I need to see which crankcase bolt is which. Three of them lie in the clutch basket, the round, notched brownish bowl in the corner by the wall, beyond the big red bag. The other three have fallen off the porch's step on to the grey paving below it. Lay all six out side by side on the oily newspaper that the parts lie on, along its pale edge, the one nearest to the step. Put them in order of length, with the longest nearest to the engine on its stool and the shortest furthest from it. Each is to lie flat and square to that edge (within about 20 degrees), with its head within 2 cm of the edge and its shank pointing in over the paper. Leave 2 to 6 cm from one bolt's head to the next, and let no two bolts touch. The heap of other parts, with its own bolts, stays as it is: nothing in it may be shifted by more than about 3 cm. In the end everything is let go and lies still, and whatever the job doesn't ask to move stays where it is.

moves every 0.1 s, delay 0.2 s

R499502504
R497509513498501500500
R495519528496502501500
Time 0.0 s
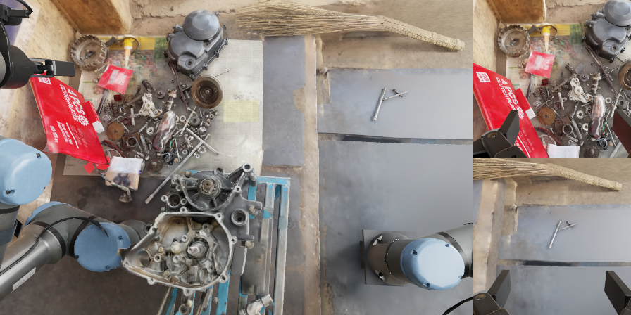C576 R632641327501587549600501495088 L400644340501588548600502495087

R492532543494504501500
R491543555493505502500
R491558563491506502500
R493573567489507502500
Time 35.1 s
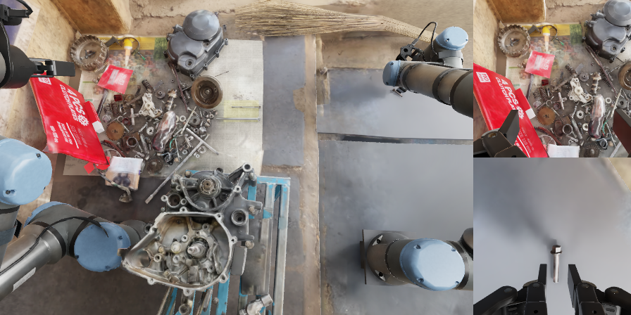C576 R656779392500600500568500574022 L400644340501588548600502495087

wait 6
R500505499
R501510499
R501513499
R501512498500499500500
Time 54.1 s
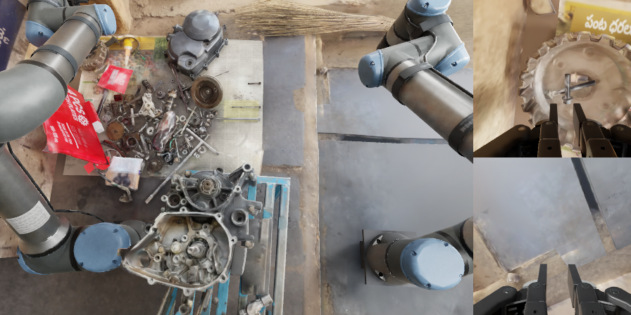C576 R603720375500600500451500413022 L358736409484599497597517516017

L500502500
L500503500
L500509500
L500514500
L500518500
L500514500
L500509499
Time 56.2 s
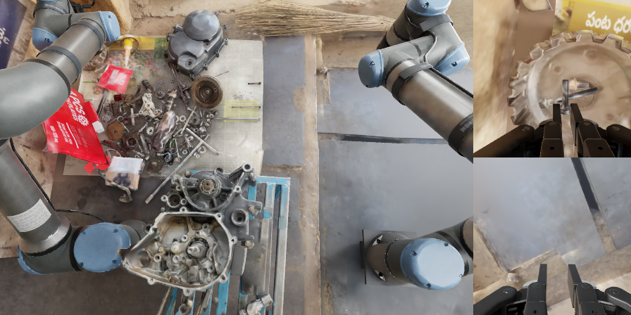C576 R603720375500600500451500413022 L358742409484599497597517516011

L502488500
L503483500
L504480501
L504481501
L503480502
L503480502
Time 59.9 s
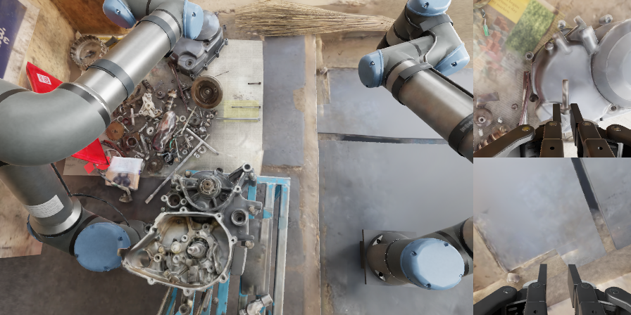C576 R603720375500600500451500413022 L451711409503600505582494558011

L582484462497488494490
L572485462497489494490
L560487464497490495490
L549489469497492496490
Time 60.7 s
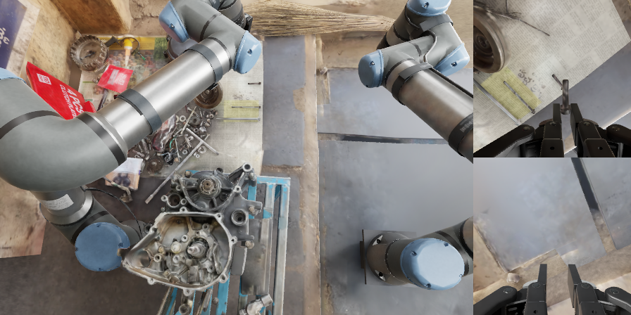C576 R603720375500600500451500413022 L500700386516599501563489577011

hold
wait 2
L502505502499498500490
L508517506498493500490
L516533512497485500490
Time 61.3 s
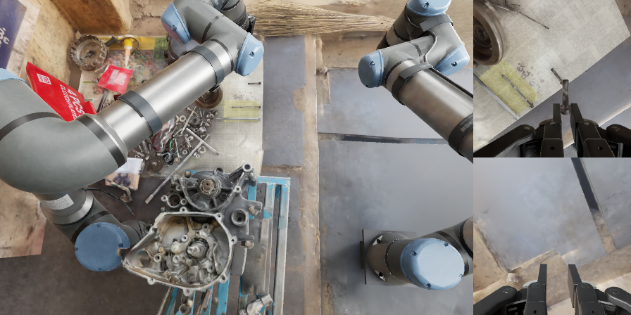C576 R603720375500600500451500413022 L501700385517599501562488578011

L523548517496478499490
L527559520494474498490
L527566519493472498490
L525567517493473499490
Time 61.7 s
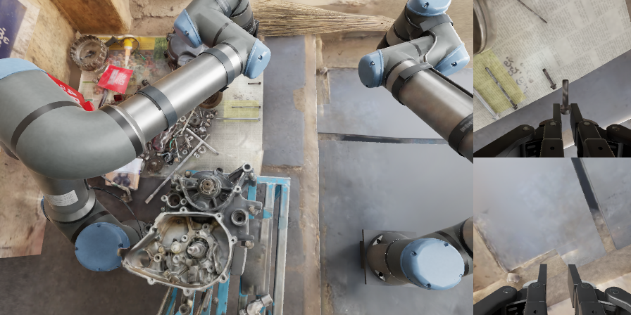C576 R603720375500600500451500413022 L507712389518598501546491589011

L520562513494475499490
L516550510495480499490
L509533506497487499490
L504516503499494500490
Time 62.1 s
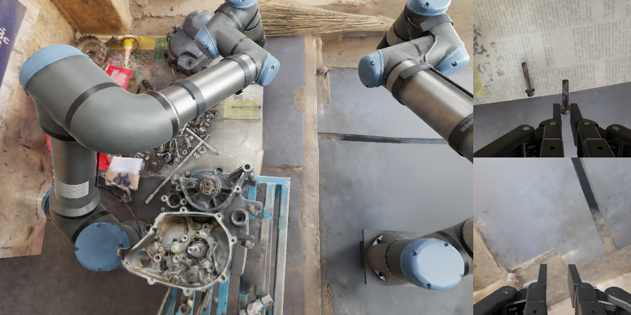C576 R603720375500600500451500413022 L516734395520598499515498599011

L501505500
L500503499
hold
hold
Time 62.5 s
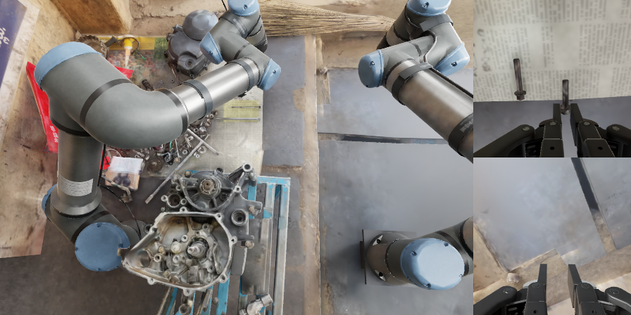C576 R603720375500600500451500413022 L517740396520598499506500600011

hold
L500506500
L500510500
L500512500
L500511500
L500510500
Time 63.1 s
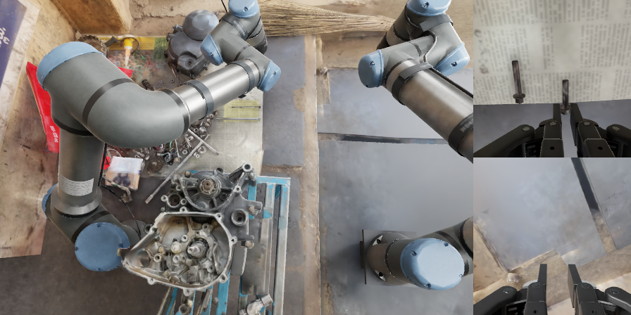C576 R603720375500600500451500413022 L517742396520598499506500600011

L500508499
L500506499
L500504499
L500503500
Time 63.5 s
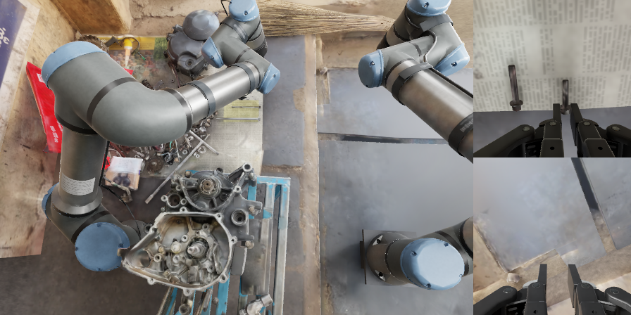C576 R603720375500600500451500413022 L518745396520598499506500600011

hold
L500501500500500500514
L500500500500500500508
L500494500500500500508
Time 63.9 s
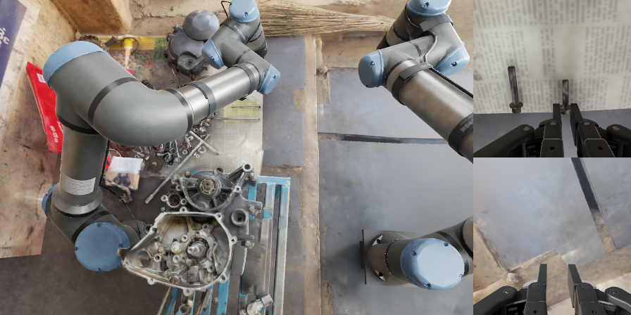C576 R603720375500600500451500413022 L518746395520598499506500600011

L499488500
L500482500
L500481501
L500487501
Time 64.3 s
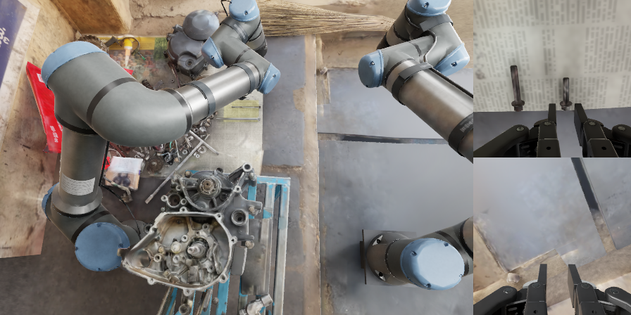C576 R603720375500600500451500413022 L517744395520598499506500600019

L500493501
L501497501
L501497501
L500498501
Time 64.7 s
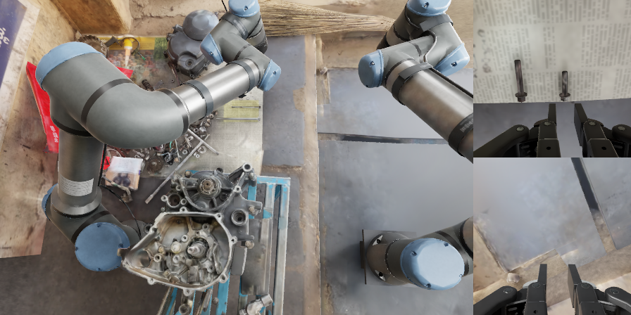C576 R603720375500600500451500413022 L517741395520598499506500600019

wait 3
L498498500499498500500
L492493499499493501500
L484485497498486501500
L475477495497478501500
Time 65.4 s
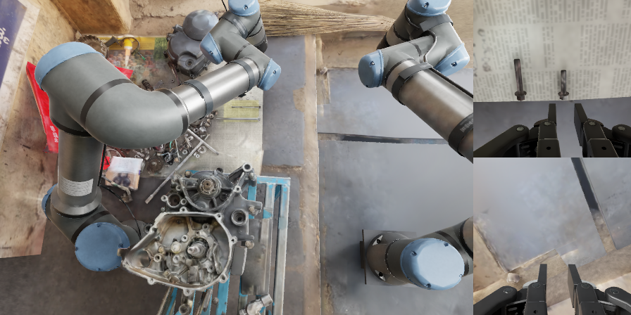C576 R603720375500600500451500413022 L517740396520598499505500600019

L467473493496473501500
L462470492495468501500
L460469490495467501500
L459469488495465501500
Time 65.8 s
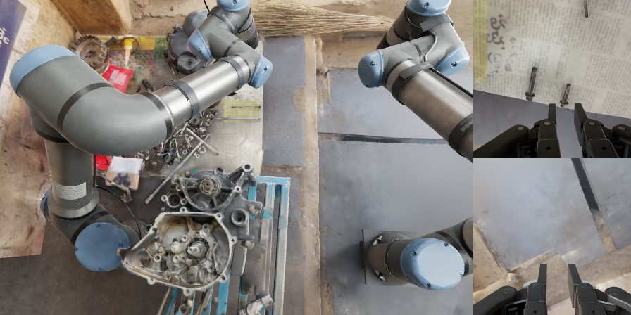C576 R603720375500600500451500413022 L508732394519598500477504597019

L460471486495467501500
L462475486496469501500
L468480488497474500500
L475485490498479500500
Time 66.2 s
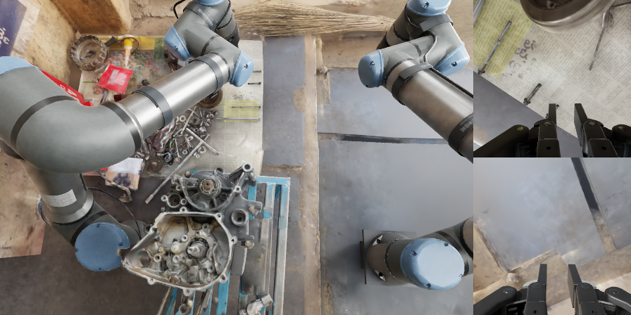C576 R603720375500600500451500413022 L494721390517599502440509579019

L484491494498487500500
L493497497499494500500
L498500499
hold
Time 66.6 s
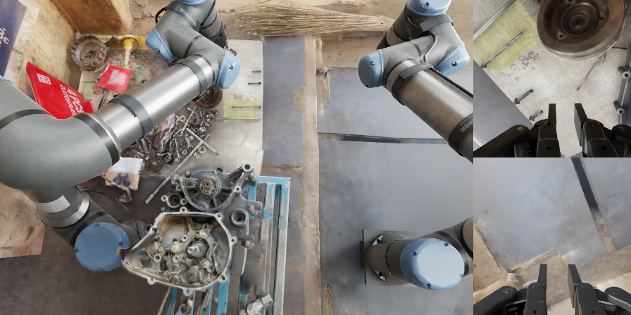C576 R603720375500600500451500413022 L485715387516599503423511562019

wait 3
L499501500499499500500
L495501503499496500500
L488502508499492501500
L481503513499487501500
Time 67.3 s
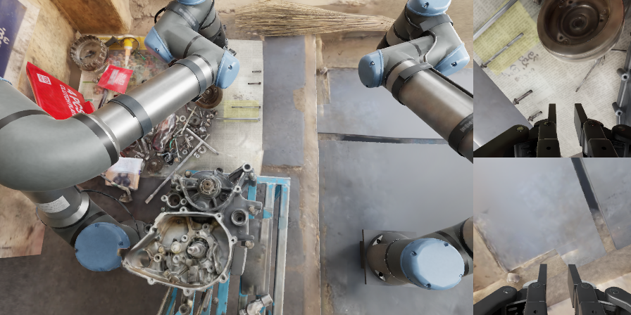C576 R603720375500600500451500413022 L485715387517599503422511561019

L475504517498482501500
L469504520498477500500
L463505523497474500500
L457505525498471500500
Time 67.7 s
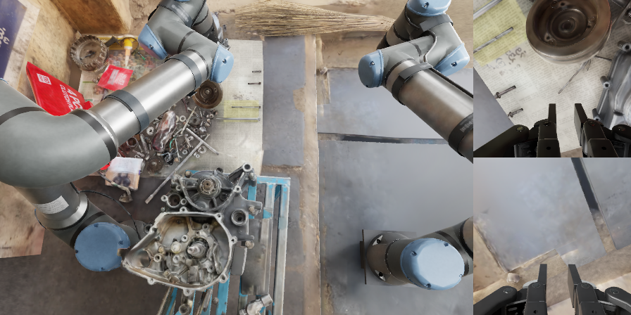C576 R603720375500600500451500413022 L478716391515599504412511547019

L451506526497468501500
L446507526497465501500
L442507526497463500500
L438508525497461500500
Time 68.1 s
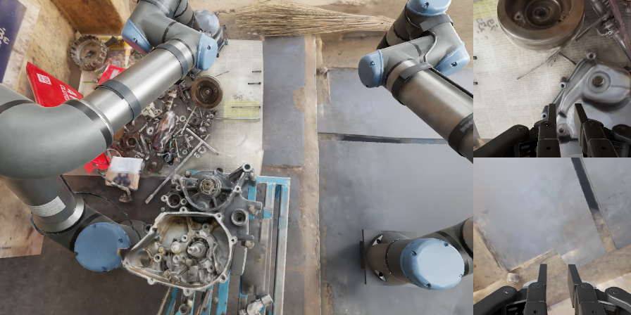C576 R603720375500600500451500413022 L462718400513599506401512511019

L435507524497459500500
L432508522497458500500
L429508519498457499500
L428508516498457499500
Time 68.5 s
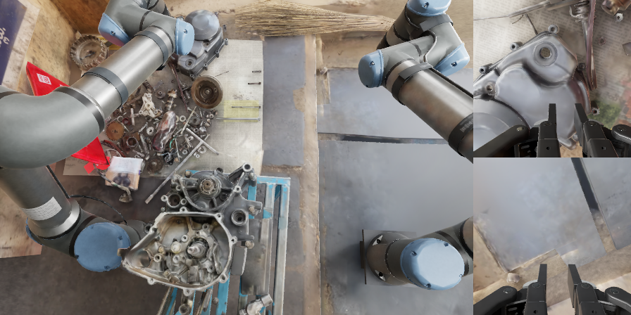C576 R603720375500600500451500413022 L440720409509599508408512462019

L427508513498457499500
L427508510498458500500
L428509507498459500500
L430508505498460499500
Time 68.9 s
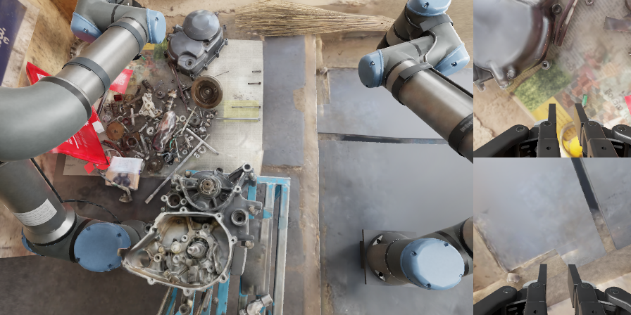C576 R603720375500600500451500413022 L414723414506599509441511420019

L432508502499461499500
L435507499499463499500
L439507497499465500500
L444507497499468499500
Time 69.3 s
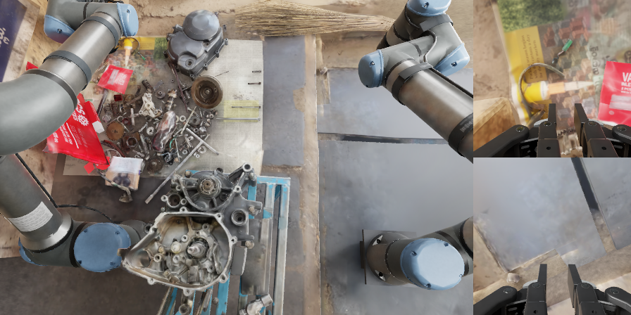C576 R603720375500600500451500413022 L389725415502600509487509401019

L449507495499471500500
L455506495500474500500
L462505494500478500500
L469504495500483500500
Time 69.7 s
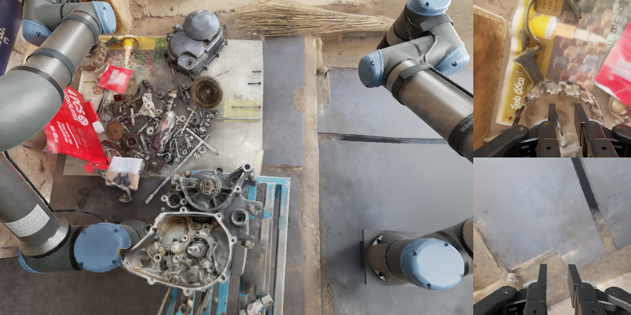C576 R603720375500600500451500413022 L370727414499600508526508404019

L477503496500488500500
L486502498500492500500
L494502499500496500500
L498502500
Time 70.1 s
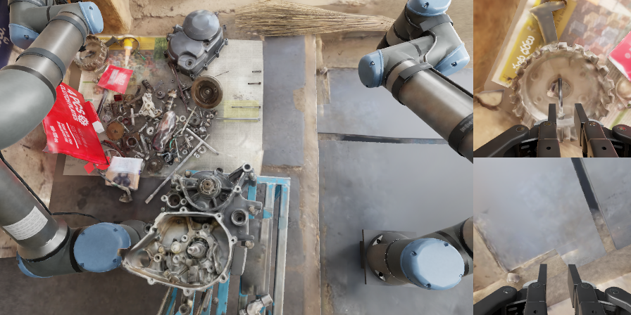C576 R603720375500600500451500413022 L359728412497600508545508411019

hold
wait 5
L497510501
L492530500
L490539499
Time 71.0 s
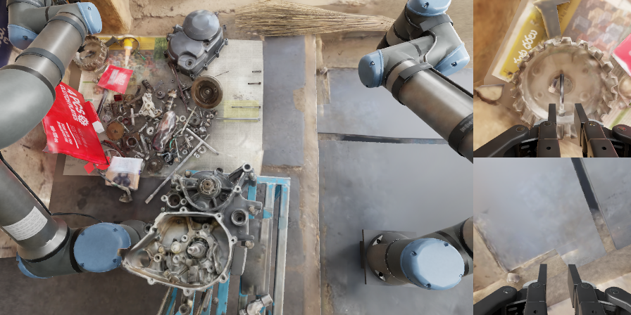C576 R603720375500600500451500413022 L358729412497600508547508412019

L494527498
L498509499
hold
hold
